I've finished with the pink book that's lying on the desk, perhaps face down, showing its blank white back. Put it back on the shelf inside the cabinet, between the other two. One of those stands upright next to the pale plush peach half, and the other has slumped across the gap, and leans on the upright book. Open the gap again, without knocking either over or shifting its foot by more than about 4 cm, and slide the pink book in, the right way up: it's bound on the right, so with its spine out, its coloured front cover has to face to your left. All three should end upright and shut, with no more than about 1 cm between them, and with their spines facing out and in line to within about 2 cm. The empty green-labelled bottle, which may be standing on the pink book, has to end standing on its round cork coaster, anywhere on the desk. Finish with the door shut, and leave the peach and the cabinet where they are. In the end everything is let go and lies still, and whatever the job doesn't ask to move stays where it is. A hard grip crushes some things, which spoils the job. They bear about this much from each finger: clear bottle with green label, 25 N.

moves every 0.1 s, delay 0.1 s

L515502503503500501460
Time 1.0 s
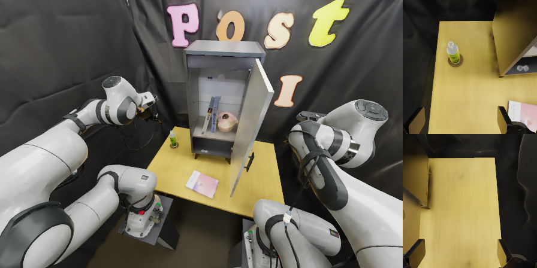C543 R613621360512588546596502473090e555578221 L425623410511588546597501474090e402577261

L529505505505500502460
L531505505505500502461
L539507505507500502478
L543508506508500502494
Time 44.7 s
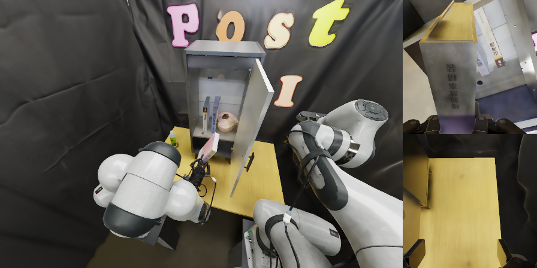C543 R613621360512588546596502473090e555578221 L503664377538464585413455520031e464574288

L502445538501500477490
L504451537500500479490
L505455538500500479490
L505458538500499480490
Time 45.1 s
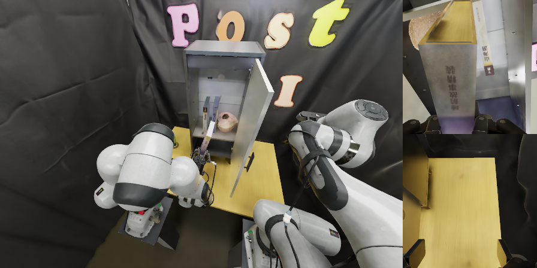C543 R613621360512588546596502473090e555578221 L502654394530461587405478523031e462568300

L505463528501498484490
L509470525502497487490
L514475522503496489490
L518478521505496490490
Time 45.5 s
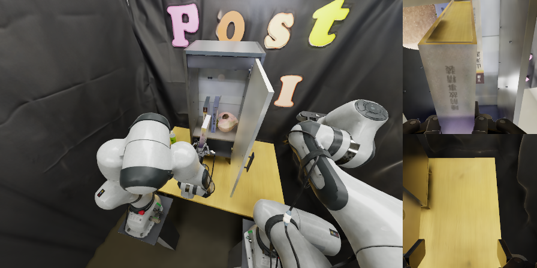C543 R613621360512588546596502473090e555578221 L499651404525462589403491523031e461565307

L520477520506496491490
L520477517507497492490
L521478514509498494490
L522479512510499496490
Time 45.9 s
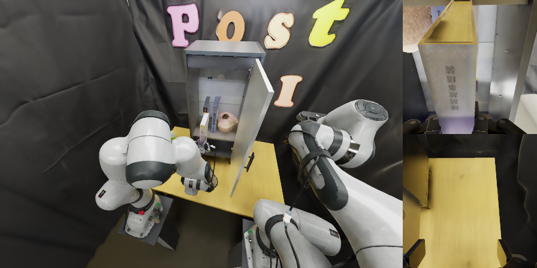C543 R613621360512588546596502473090e555578221 L499651409519464591402498520031e462565310

L523480510510500498490
L523481511510500498490
L522482514510499498490
L522482516510499498490
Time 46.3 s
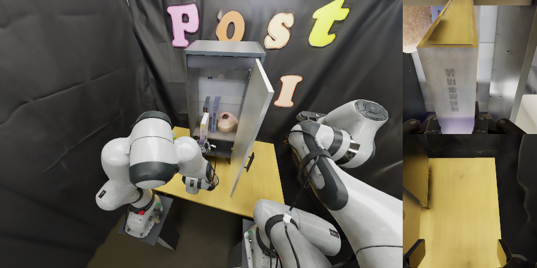C543 R613621360512588546596502473090e555578221 L500652411519464591402500520031e463566310

L521481513510499498490
L519481512509499498490
L518482512509499498490
L518482512509498498490
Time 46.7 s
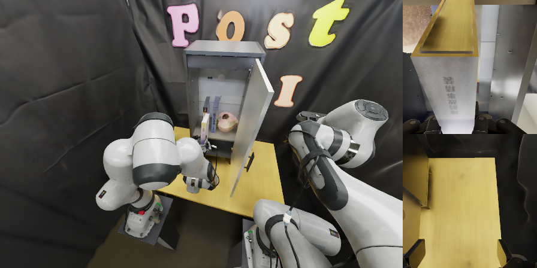C543 R613621360512588546596502473090e555578221 L501651412519462591402499520031e464567310

L518482512509498498490
L518482512509498498490
L518482512508498498490
L517482512508498498490
L517482512508498498490
L517482512508498498490
L517482512508498498490
L517482512508498498490
L517482512508498498490
L500500500500500500490
hold
L501498500
L505485494505500499490
L511474494508500498490
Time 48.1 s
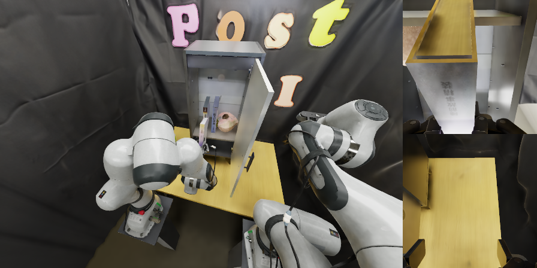C543 R613621360512588546596502473089e555578221 L497658412519470593402499520031e464567310

L514472494509500498490
L515472494509500498490
L515472494509500498490
L515472494509500498490
L515472494509500498490
L514474494508500498490
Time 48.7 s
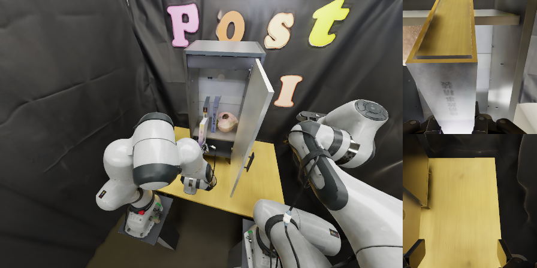C543 R613621360512588546596502473089e555578221 L497657412519468593402499520031e464567310

L512479496506500498490
L507486497504499499490
L502493499
L498497500
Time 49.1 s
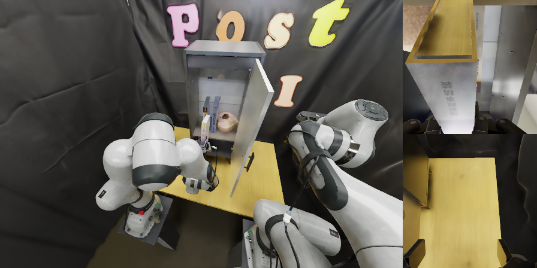C543 R613621360512588546596502473089e555578221 L501651411520462590402500522031e464567309

L496500500
L495500500
L496500500
L497500500
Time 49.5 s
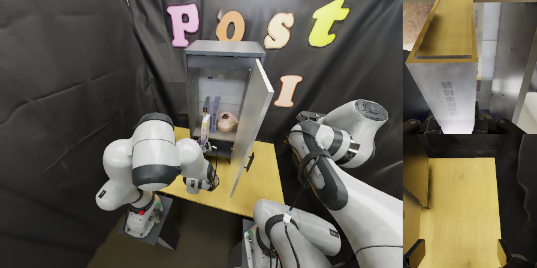C543 R613621360512588546596502473089e555578221 L501651411519462590402499520031e464567309

hold
hold
hold
hold
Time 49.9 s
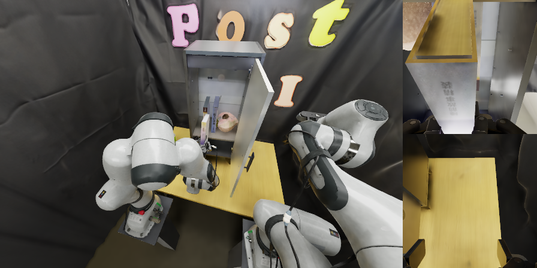C543 R613621360512588546596502473089e555578221 L501651411518462591402500520031e464566310

hold
L498491496
L498481491
L500473485505499499490
L503468481509498498490
L504472481513498497490
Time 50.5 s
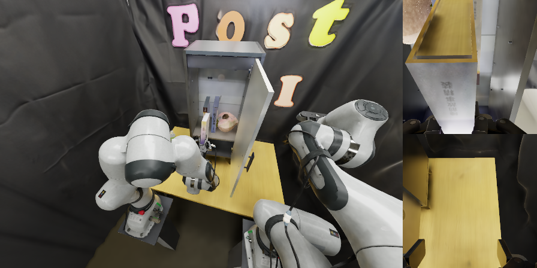C543 R613621360512588546596502473089e555578221 L501646408517459590402499519031e461565310

L507479481515498497490
L509488484518500497490
L513494486520501498490
L517503498519503499490
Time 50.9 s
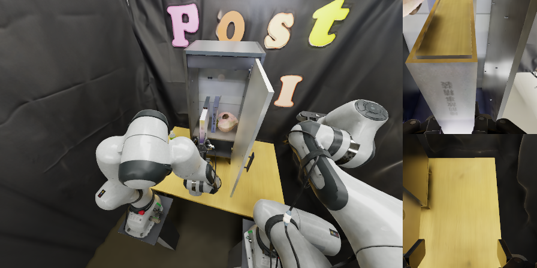C543 R613621360512588546596502473089e555578221 L499638403511449586401502514031e461565309

L519512508518504499490
L519518518515504499490
L516521524513504499490
L514521526510504499490
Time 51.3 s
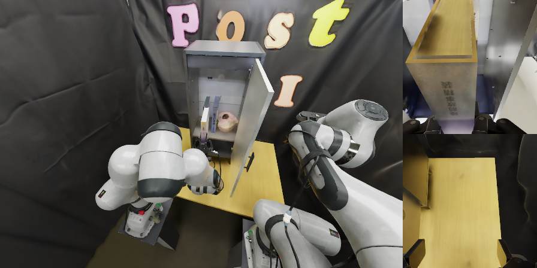C543 R613621360512588546596502473089e555578221 L501637403510440579401500513031e469572304

L512519524508504499490
L511516517506504499490
L510515514504504499490
L510515513503504499490
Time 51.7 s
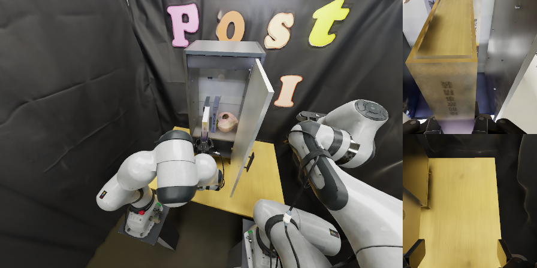C543 R613621360512588546596502473089e555578221 L503640409510435575401500513031e478581305

L509515513502505499490
L508516515502505499490
L508517516502505500490
L508518517502505500490
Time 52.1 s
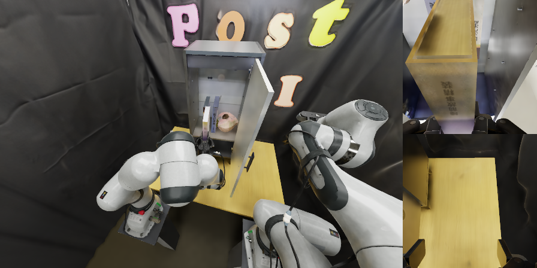C543 R613621360512588546596502473089e555578221 L503641411509434575401501512031e480583306

L509518516501505500490
L509518514501505501490
L509517512501505501490
L509517510501505501490
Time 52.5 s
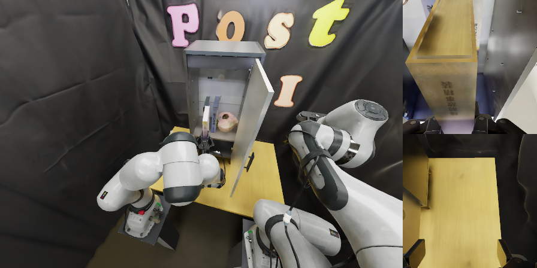C543 R613621360512588546596502473089e555578221 L503641413508433574401501512031e481584307

L509516510500506501490
L508516510500506501490
L508515510500505501490
L508514509501505501490
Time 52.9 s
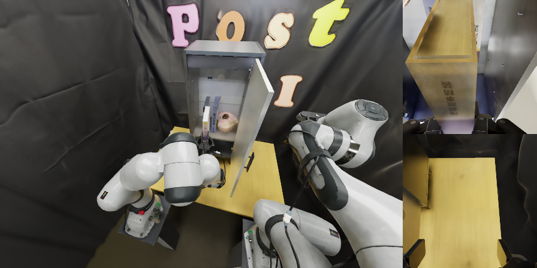C543 R613621360512588546596502473089e555578221 L504642413509434574401502513031e482585307

L506511507501504502490
L504508504501502502490
L502505501
hold
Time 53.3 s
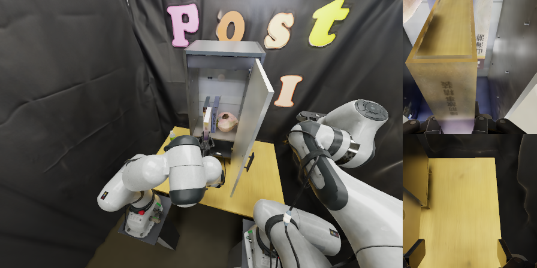C543 R613621360512588546596502473089e555578221 L506646416512433573401500517031e484589307

L499498498
L498496499
L497496499
L497496499
L497496499
L497496499
L497496499
L497496499
L497496499
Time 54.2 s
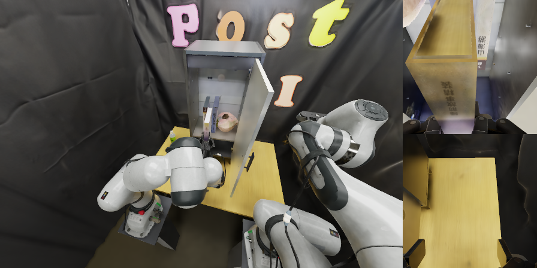C543 R613621360512588546596502473089e555578221 L506646415513433573401500517031e485591307

L497497499
L497498499
L497499499
L498500499
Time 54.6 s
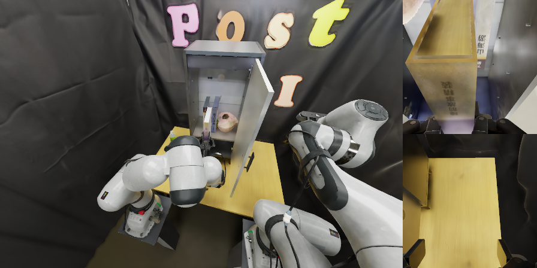C543 R613621360512588546596502473089e555578221 L506646415512433573401501517031e484589307

hold
hold
hold
hold
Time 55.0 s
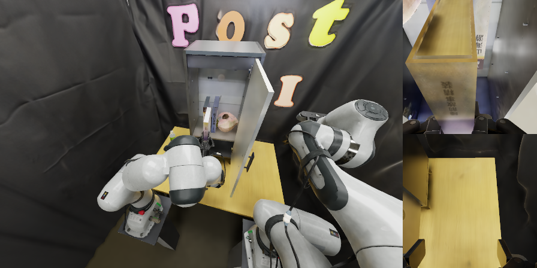C543 R613621360512588546596502473089e555578221 L505645415512433574401500516031e484589307

L503501501
L504502504500501500490
L505502508500502500490
L507502512
L509503516500503500490
L511504520500503500490
L511505525500503500490
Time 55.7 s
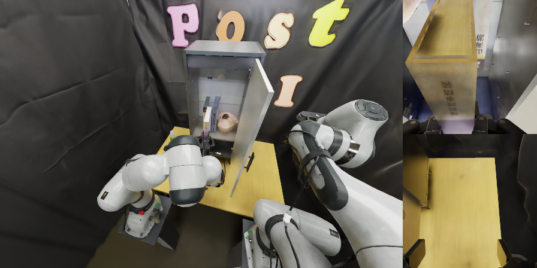C543 R613621360512588546596502473089e555578221 L506645417512433573401500516031e484589308

L512506529
L512507534499502500490
L512507537498502500490
L513508538
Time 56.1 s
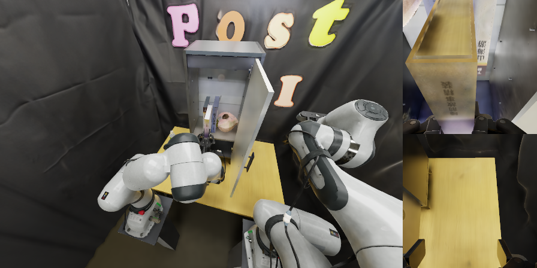C543 R613621360512588546596502473089e555578221 L507644422513434574401500517031e484589310

L514508537498502500490
L514508537
L515508537499502501490
L515508537499502502490
